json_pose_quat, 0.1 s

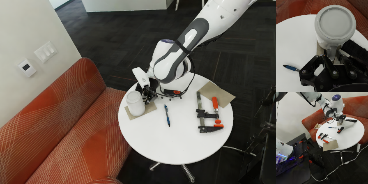R 732 120 47, 27 37 -89, 80 -60 0, 38. Camera 364 535 703, 49 -50 -72, -83 -53 -19
{"arm": {"position": [0.732, 0.120, 0.047], "rotation": [0.108, -0.868, -0.435, -0.212], "gripper": 0.038}}

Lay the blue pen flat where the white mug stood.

{"arm": {"position": [0.732, 0.121, 0.051], "rotation": [0.108, -0.868, -0.437, -0.211]}}
